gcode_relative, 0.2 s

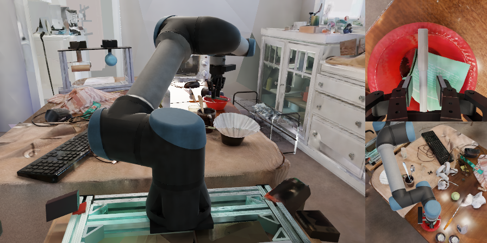R 825 -275 66, 0 1 -100, -69 73 1, 30. Camera -559 56 440, 93 -11 -34, -12 -99 0

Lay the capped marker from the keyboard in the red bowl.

G91 G1 X0.1 Y-0.1 Z-1.4 A0.0 B0.0 C0.0 S30.4
